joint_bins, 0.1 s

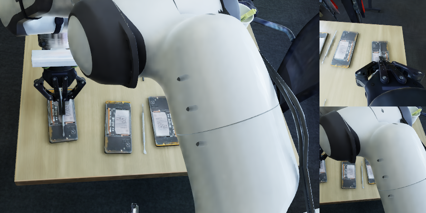R joints 23 60 2 -80 9 108 11, 490 265 23, -55 -6 -83, -12 99 0, 4. Camera -32 211 850, 53 -21 -82, -9 -98 19

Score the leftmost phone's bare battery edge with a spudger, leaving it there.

128 129 128 130 128 125 129 51
